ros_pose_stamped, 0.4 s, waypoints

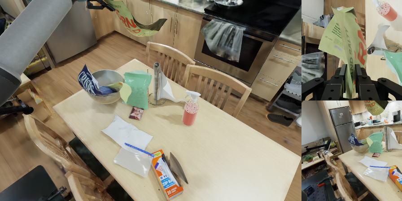R 761 305 630, 61 -39 -69, -75 1 -66, 11. Camera 298 -327 917, 49 45 -75, 67 -74 0
pose: {position: {x: 0.7611, y: 0.3052, z: 0.6296}, orientation: {x: -0.593, y: 0.703, z: -0.376, w: 0.113}}
gripper: {position: 0.0114}

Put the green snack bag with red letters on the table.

pose: {position: {x: 0.8793, y: 0.1353, z: 0.5210}, orientation: {x: -0.520, y: 0.743, z: -0.414, w: 0.080}}
gripper: {position: 0.0112}
